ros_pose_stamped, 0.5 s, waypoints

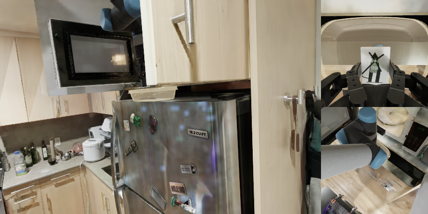R 677 73 -2, 5 0 -100, -1 -100 0, 50. Camera 228 -558 -29, 62 78 -10, 77 -63 -8
pose: {position: {x: 0.6770, y: 0.0734, z: -0.0019}, orientation: {x: -1.000, y: 0.003, z: -0.027, w: 0.000}}
gripper: {position: 0.0503}

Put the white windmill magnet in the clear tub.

pose: {position: {x: 0.6822, y: 0.0740, z: -0.0402}, orientation: {x: -1.000, y: 0.001, z: 0.020, w: -0.002}}
gripper: {position: 0.0722}
